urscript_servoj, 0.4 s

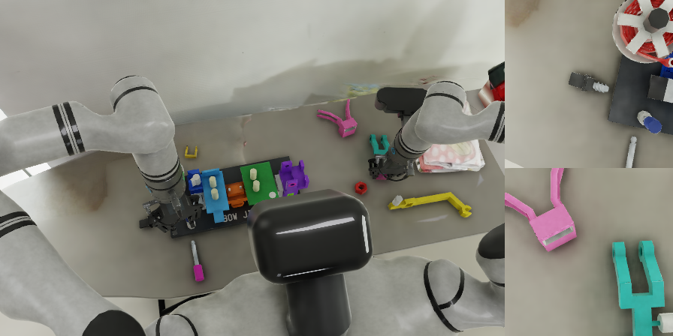R joints 37 63 -131 -107 -113 -75 249, 319 -289 17, 17 -4 -98, -25 -97 0, 24. L joints -79 -57 141 109 73 82 -268, 242 155 129, -6 -1 -100, 23 -97 -1, 27. Camera -61 85 870, 47 -9 -88, -20 -98 0
servoj([0.6541, 1.0968, -2.2843, -1.8649, -1.9748, -1.3094, 4.3445]) # right
rq_move(158) # right
servoj([-1.3708, -1.0033, 2.4523, 1.8976, 1.2766, 1.4269, -4.6722]) # left
rq_move(142) # left

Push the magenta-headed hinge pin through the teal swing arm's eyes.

rq_move(255) # right
servoj([-1.3698, -1.0055, 2.4386, 2.0137, 1.2748, 1.4085, -4.6889]) # left
rq_move(140) # left
